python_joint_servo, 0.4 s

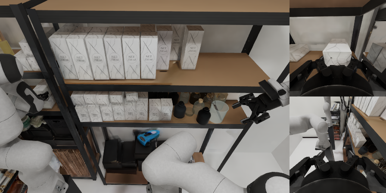R joints 41 -79 -70 -104 -21 56 -141, 180 -621 321, -1 77 -64, 100 0 -1, 85. L joints -4 10 36 -144 -142 125 113, 545 537 127, 97 3 -26, 3 -100 -1, 76. Camera -326 -200 869, 75 1 -66, 1 -100 0
right.servo_j([0.717, -1.376, -1.221, -1.818, -0.367, 0.981, -2.470])
right.gripper.move(0.085)
left.servo_j([-0.072, 0.178, 0.630, -2.520, -2.486, 2.175, 1.980])
left.gripper.move(0.076)

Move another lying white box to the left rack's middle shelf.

left.servo_j([-0.073, 0.242, 0.618, -2.492, -2.503, 2.125, 1.965])
left.gripper.move(0.055)
